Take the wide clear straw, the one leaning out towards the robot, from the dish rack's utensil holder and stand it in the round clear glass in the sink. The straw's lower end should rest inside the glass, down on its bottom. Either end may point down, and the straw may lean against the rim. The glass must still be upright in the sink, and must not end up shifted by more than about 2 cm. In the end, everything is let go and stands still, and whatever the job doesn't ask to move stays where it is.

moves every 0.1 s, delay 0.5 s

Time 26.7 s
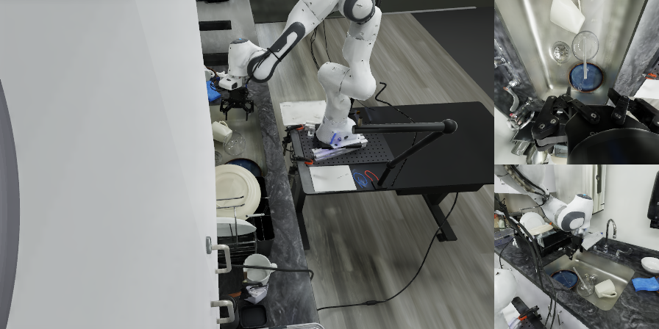C551 R490742503494596474600508504088e597622534

hold
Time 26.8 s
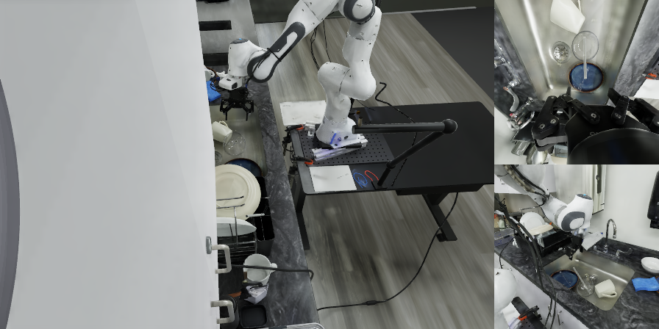C551 R490742503494596474600508504088e597622534

done
